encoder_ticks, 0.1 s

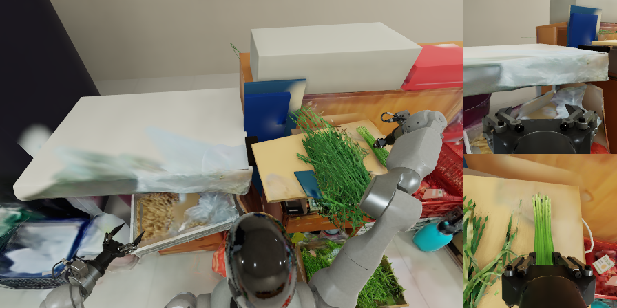R joints -84 -68 -8 52 121 -31 -63, 564 -623 810, 54 -11 -84, 12 -97 21, 26. L joints 125 -54 -122 -120 -67 33 56, 307 446 695, 88 -40 -25, -41 -91 1, 97. Camera -117 50 1527, 69 -2 -72, -6 -100 -3
1091,1274,1962,2642,3430,1691,1336,26,3466,1436,658,679,1291,2427,2687,97

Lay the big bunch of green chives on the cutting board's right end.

1086,1271,1953,2648,3441,1696,1334,0,3466,1436,658,679,1291,2427,2687,97
